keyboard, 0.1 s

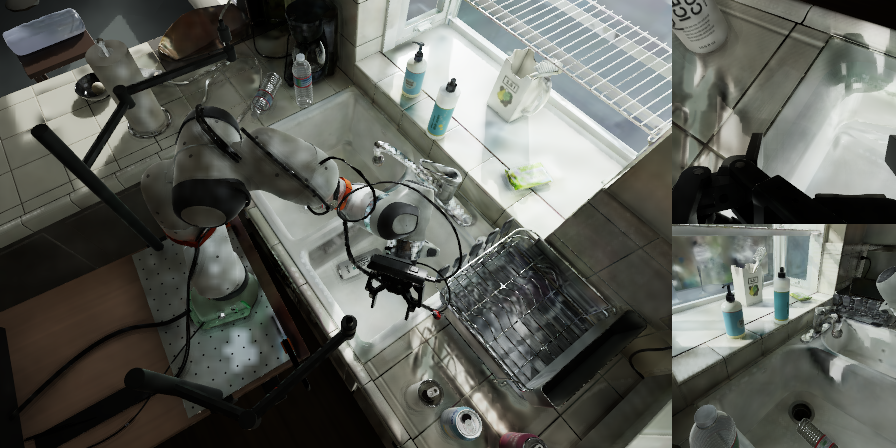R 140 967 249, -14 70 -70, -90 20 39, 88. Camera 1013, 0 88 47, 100 0 0

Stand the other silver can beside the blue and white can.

> a4 f7 w12 i3 e3 l1
